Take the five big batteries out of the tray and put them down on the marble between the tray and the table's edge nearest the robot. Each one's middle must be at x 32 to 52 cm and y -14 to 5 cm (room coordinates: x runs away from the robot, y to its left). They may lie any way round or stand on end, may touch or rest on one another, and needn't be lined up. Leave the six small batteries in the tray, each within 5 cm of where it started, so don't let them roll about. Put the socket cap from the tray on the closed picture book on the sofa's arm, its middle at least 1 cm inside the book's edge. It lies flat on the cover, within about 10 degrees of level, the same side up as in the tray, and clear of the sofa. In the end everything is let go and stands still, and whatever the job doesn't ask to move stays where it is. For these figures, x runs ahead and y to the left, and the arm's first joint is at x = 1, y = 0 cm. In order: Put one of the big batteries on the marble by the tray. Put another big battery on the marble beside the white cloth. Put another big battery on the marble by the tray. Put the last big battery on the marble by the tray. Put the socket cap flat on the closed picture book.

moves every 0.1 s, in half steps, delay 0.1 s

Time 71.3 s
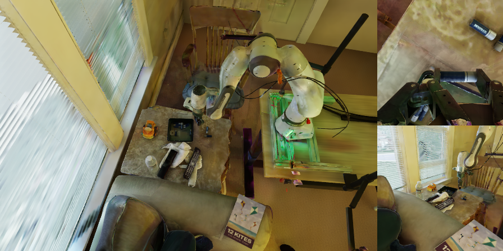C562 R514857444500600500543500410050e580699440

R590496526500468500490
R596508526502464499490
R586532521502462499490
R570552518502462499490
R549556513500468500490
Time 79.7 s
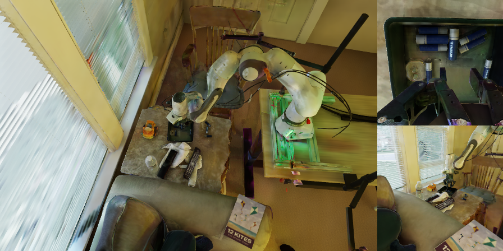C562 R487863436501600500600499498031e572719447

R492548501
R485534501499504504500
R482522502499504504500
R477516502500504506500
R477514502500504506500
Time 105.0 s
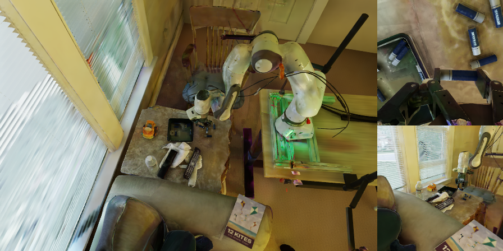C562 R519856434500600499591499459050e582698444

R591478483502520499490
R591488481502522499490
R593498482503524501490
R601510480502528499490
R592534478502530499490
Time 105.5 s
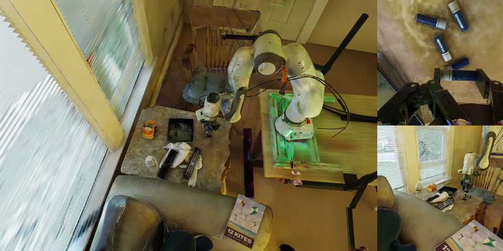C562 R533858431500600499584500445050e583695438

R576552480502530499490
R554554485502526499490
R535564492501520497490
R521570495499516498490
R510562499500512500490
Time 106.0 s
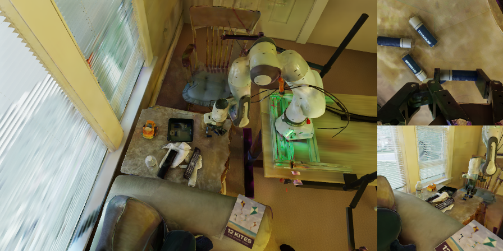C562 R544868428500600500574500433050e577700430

R504554501500508500490
R503540501
R502528499
R502516499
R504508499
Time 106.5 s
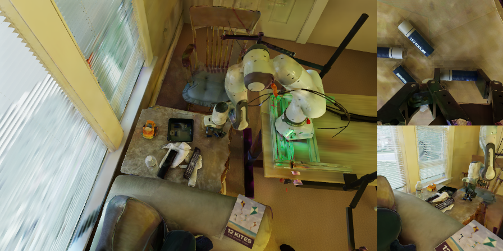C562 R544875428500600500572500431050e573707429

R506504498
R506502498
R506500498500502500514
R506500498500500500511
R506500500500500500511
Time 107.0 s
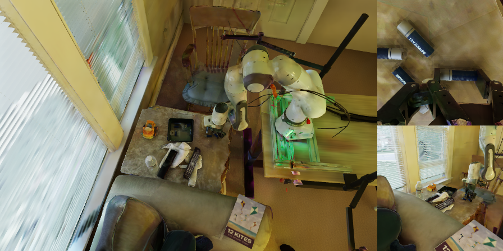C562 R544876428500600500572500431053e573708429

R506498500
R506498500
R504498501
R504498499
hold
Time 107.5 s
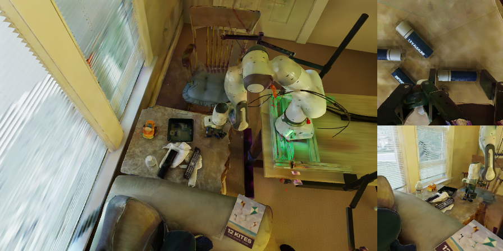C562 R544876428500600500572500430061e573708428

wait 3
R506478500
R515458499
R504420501500510500500
R492384503500520500500
R461388505499526498500
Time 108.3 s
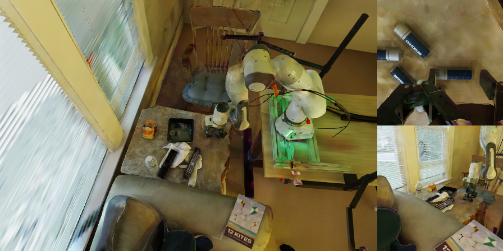C562 R545872428499600500570501429061e574705429

R439406507501528496500
R427430509501528496500
R417460510499528496500
R409484506499526496500
R405498506499526496500
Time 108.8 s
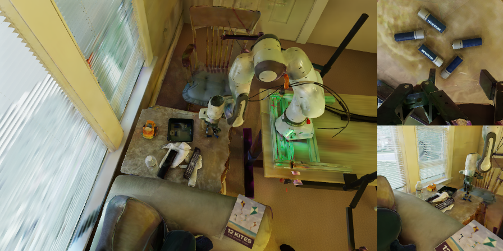C562 R533858428498600500557501418061e581694431

R399506508499526496500
R394514505499528496500
R394518505498526494500
R392520506496528495500
R390520507496528495500
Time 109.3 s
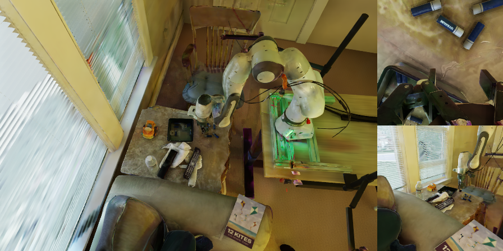C562 R516857429498600501543502410061e579697432

R393520508497528497500
R391520509499528496500
R391520509499528496500
R392520506499526496500
R389522505499526496500
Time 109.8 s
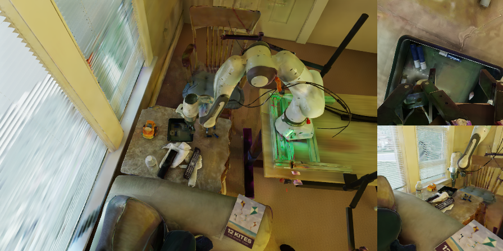C562 R499857431498600501527501404061e575705432

R394522505499526496500
R401522507499524496500
R418520508499520496500
R429520510501516496500
R443518512501514496500
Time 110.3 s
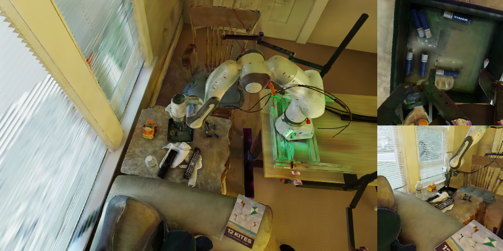C562 R483858430498600500513500401061e570714430

R450516513501512496500
R458514513501512496500
R463514515501510496500
R469512515501508496500
R471512514501508496500
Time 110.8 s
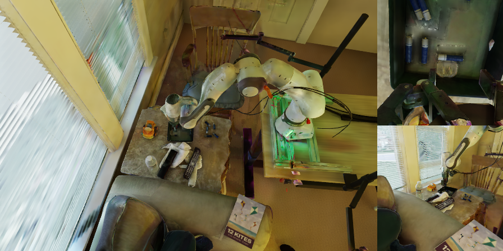C562 R475859430498600499507499400061e568720430

R473512514501508496500
R475512513502508495500
R481510513502506495500
R486510513502504495500
R492510513
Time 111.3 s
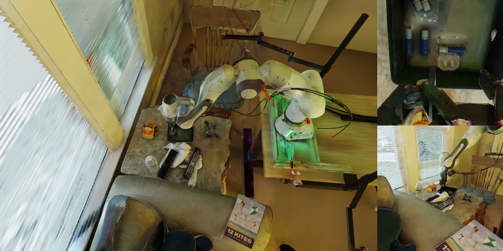C562 R472860430498600499504500400061e567723429

R495508515
R496508514
R496508514
R496506512
R496506508
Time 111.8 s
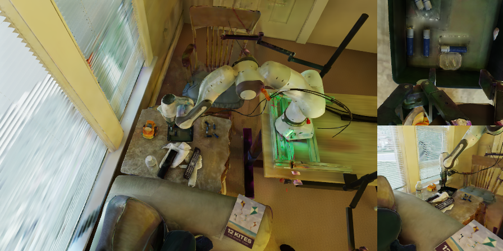C562 R471860431500600500503500400061e567725429

R497504503
hold
hold
hold
hold
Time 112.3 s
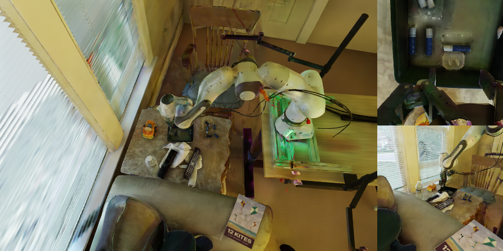C562 R470861432500600500503500400061e566726429

hold
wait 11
R498510501500498500461
R494524500500498500461
R496538499500498500465
R497550499500498500475
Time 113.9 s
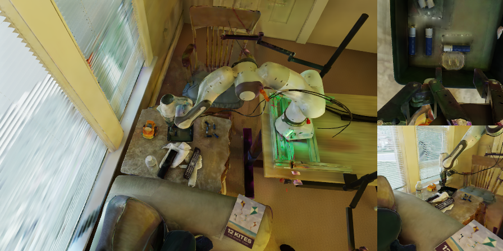C562 R471861432501600500503500400041e566727429

R497548499498498501486
R496540499
R490528501
R485518501
R482512502500498506500
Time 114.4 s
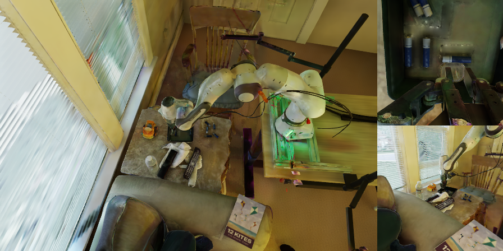C562 R473867432503600500503500400022e566730429

R482512502500498506500
R482512502500498506500
R484512502500498506500
R486520503
R490526501
R494528502
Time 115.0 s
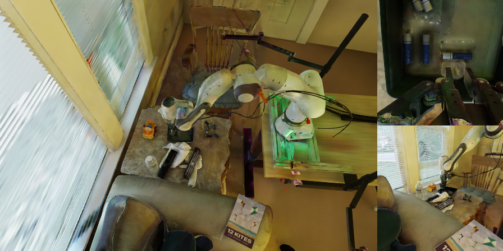C562 R472868432501600500502500400022e566731429

R494526502
R494522502
R494516502
R494510502
R494504502
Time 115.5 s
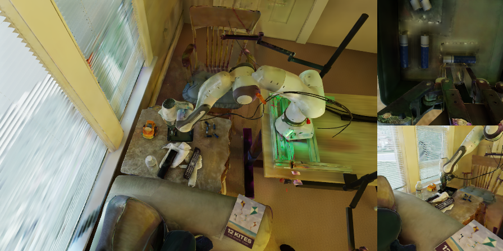C562 R472872432500600500502500400022e565735429

R496502501
R496500501
R498500501500496500478
R498500501500496500478
R499500503500496500482
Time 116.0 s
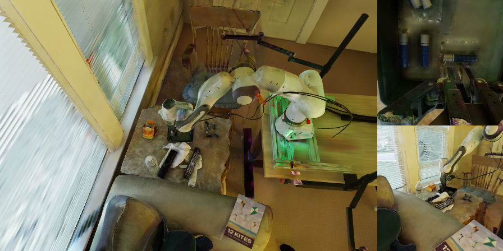C562 R471872432500600500502500400016e565735429

R501502502500498500487
R501502502500498500487
R501502502500498500487
hold
hold
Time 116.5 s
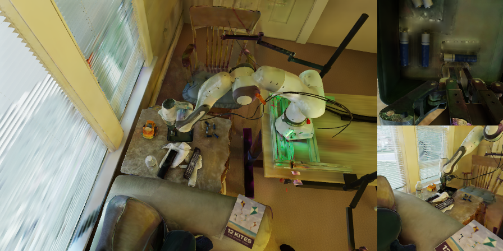C562 R471872432500600500504500400013e565735429

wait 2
R507494502
R515488499
R519472500
R523458500
R527432499
R532408500
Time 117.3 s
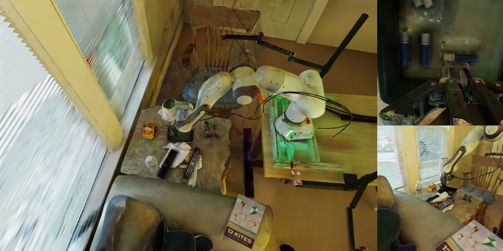C562 R471872432499600500504500400013e565734429

R532380501
R536364500
R540390499
R544424497499502492490
R545456495499502492490
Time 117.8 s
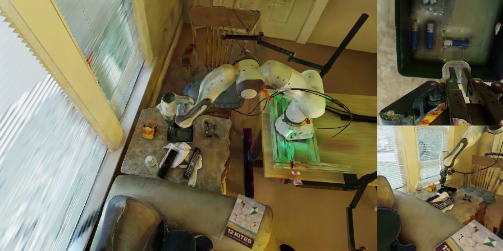C562 R470856432497600501505501400013e567722429

R543478496499502492490
R539484495498502494490
R535484496498502494490
R528480496
R522484497
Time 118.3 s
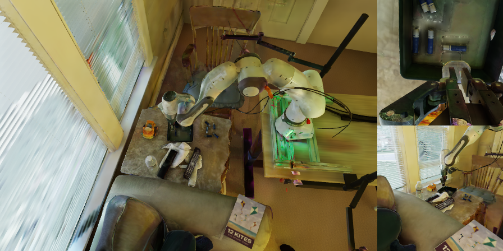C562 R473853432499600501505501400013e569718429

R517490494
R511498494
R505504496
R499508498
R496506499
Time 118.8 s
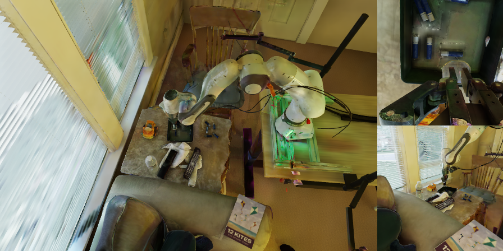C562 R476851432500600500505500400013e570714430

R494506500
R494504500
R494504500
R494504500
R494504500
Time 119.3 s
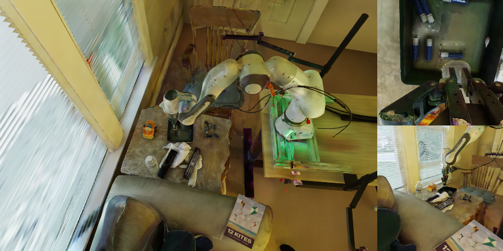C562 R476851432500600500504500400013e570714430

R494504500
R494504500
R494504500
R494504500
R494504500
R496504499
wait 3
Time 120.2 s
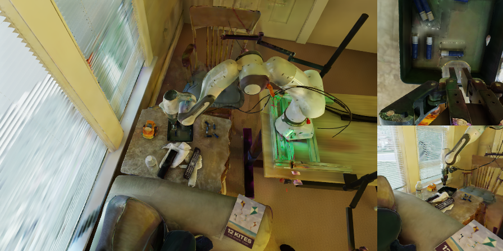C562 R475852432500600500504500400013e570715430

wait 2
R519486489
R540476480
R563462467
R584448460
R597436456
R586440466
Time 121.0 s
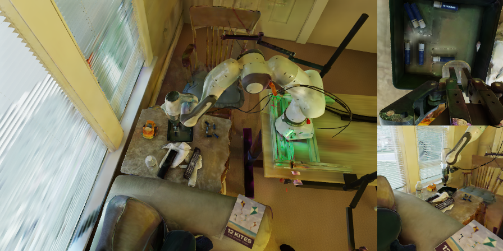C562 R480850427501600498504498400013e571711429

R589440465
R591442462
R597444457
R585452464
R585452460
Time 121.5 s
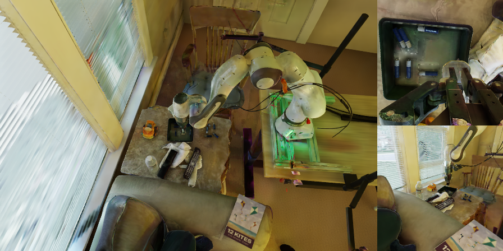C562 R491843419501600499504499400013e577699426

R586452455
R590450447
R577456458
R577458454
R578458449
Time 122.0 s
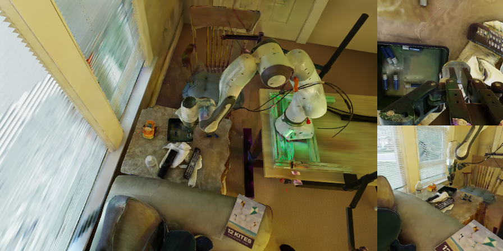C562 R502838410502600499504499400013e583691422

R583460441
R571464454
R571464450
R570466446
R574466438
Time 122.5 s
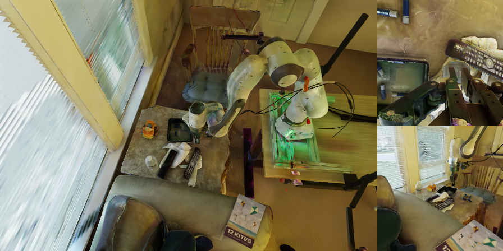C562 R512834399502600499504499400013e589685417

R563470450
R562472447
R560474443
R564476433
R555478447
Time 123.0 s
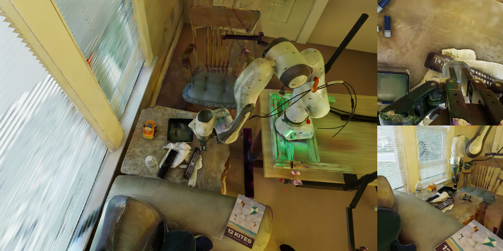C562 R521832387502600499504499400013e594681413

R554480443
R554480441502500506490
R555482434502500506490
R548484449502500506490
R549484445502498506490
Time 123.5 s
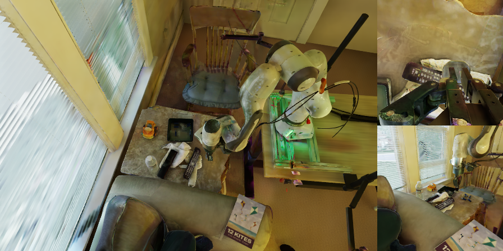C562 R529831373503600499503499400013e597679407

R550484444502498506490
R553482435502498506490
R545484448502498506490
R547482446503498508490
R547484446503500508490
